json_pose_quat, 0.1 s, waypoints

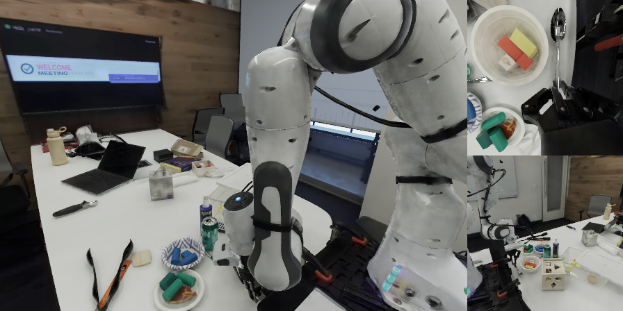R 278 205 42, -1 -21 -98, -100 -1 2, 18. Camera -39 578 640, 71 -62 -33, -65 -76 2
{"arm": {"position": [0.278, 0.205, 0.042], "rotation": [0.081, 0.707, -0.699, 0.070], "gripper": 0.018}}

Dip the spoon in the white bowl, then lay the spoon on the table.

{"arm": {"position": [0.283, 0.206, 0.024], "rotation": [0.077, 0.703, -0.703, 0.077], "gripper": 0.000}}
